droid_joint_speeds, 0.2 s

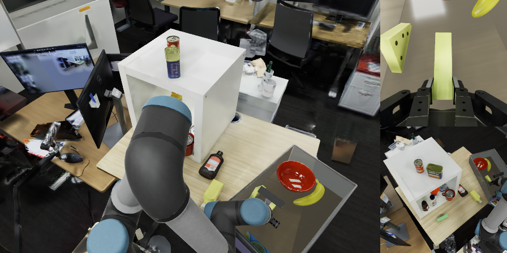R joints -250 -68 132 -175 -65 -49, 393 -389 39, 50 -14 -85, -28 -96 0, 23. Camera -135 -339 975, 62 32 -71, 46 -89 0

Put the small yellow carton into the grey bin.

[0.00, 0.03, 0.00, -0.03, 0.00, 0.00, 1.00]
